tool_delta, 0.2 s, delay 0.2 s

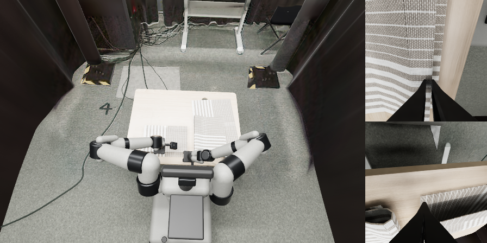R 61 1261 413, -24 94 26, -97 -24 -3, 0. L -115 1241 451, 1 100 1, -2 1 -100, 8. Camera 1299, 2 88 47, 100 -2 0

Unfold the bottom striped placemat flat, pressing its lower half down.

R486514511500500499500 L500488480500500500493
